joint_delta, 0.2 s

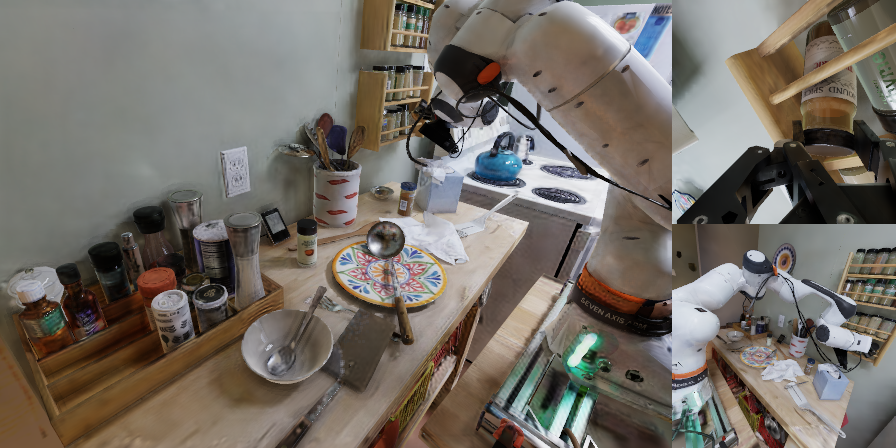R joints 26 51 -70 -106 162 141 -89, 688 -437 287, 88 -44 -17, 46 73 50, 42. Camera 28 646 459, 62 -63 -46, -69 -72 5

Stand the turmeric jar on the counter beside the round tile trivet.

R500500500500500500500460
